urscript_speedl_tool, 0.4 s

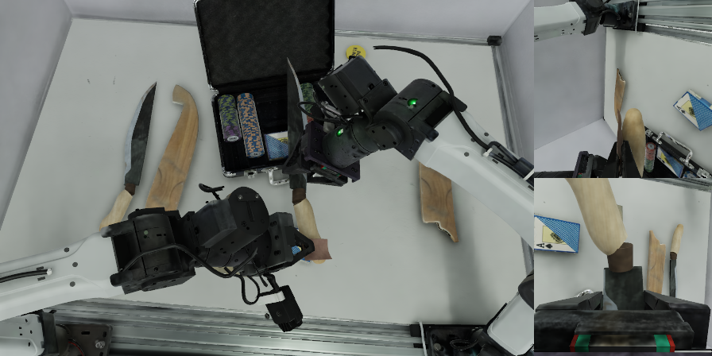R 56 627 271, -58 82 -5, -81 -57 13, 41. L 59 600 138, 78 61 11, -61 79 -7, 4. Camera 851, 0 92 38, 100 0 0

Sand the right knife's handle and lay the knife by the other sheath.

speedl(in_tool([-0.001, 0.000, 0.000, 0.00, 0.00, 0.00]), a=5) # right
rq_move(183) # right
speedl(in_tool([-0.163, -0.002, -0.033, -0.02, -1.01, -0.03]), a=5) # left
rq_move(255) # left
